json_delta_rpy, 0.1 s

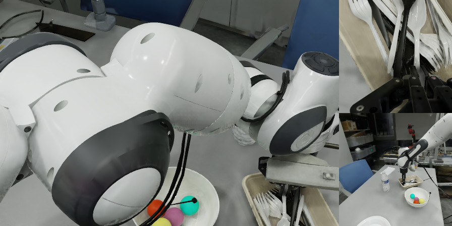R 699 -200 38, 0 0 -100, -46 89 0, 9. Camera 105 -353 835, 56 43 -71, 61 -79 0

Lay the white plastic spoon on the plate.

{"arm": {"position": {"x": 1.1, "y": 1.1, "z": 10.8}, "grip": 0.00}}
